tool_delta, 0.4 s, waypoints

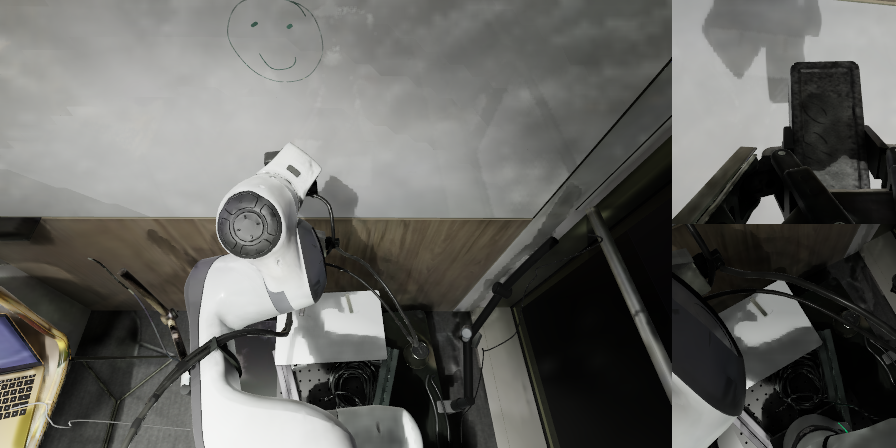R -106 563 447, -4 70 71, -99 4 -10, 51. Camera 1054, 0 84 54, 100 0 0

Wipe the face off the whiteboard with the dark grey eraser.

R372499434506450505460
